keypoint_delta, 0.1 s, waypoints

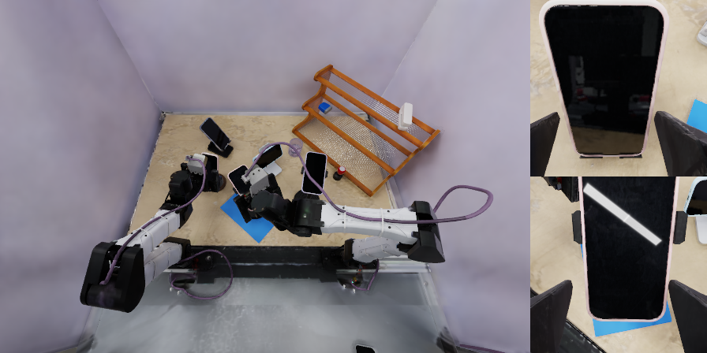R -38 640 274, -53 49 69, 79 1 61, 89. L -226 751 421, 24 38 89, 97 -4 -25, 88. Camera 855, 0 88 48, 100 -1 0

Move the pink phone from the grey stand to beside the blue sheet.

R501504502496499499505501503 L500500500504500499496499502
